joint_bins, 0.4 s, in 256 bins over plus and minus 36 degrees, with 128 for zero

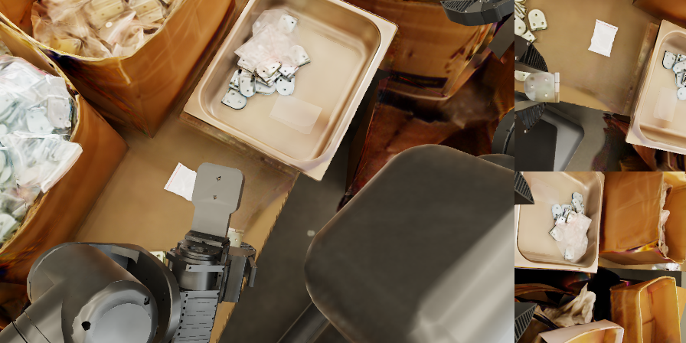R joints 36 -25 -78 -151 -27 70 70, 264 -443 241, 77 30 -57, 37 -93 0, 94. L joints 64 130 75 -144 143 47 47, 239 48 171, 15 -33 -93, -87 -49 3, 32. Camera 126 112 915, 20 -22 -95, -74 -67 0

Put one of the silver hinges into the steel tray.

128 128 128 128 128 128 128 255 151 181 128 183 92 115 108 56
